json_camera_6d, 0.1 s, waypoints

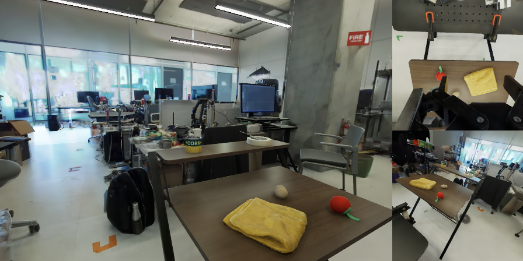R 459 -90 295, -10 97 23, -87 3 -49, 90. Camera 345, 2 -98 -17
{"arm": {"position": [0.459, -0.090, 0.295], "rotation": [0.483, 0.252, -0.839, -0.870, 0.030, -0.492], "gripper": 0.090}}

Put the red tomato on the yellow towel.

{"arm": {"position": [0.461, -0.067, 0.330], "rotation": [0.499, 0.263, -0.826, -0.861, 0.044, -0.507], "gripper": 0.090}}
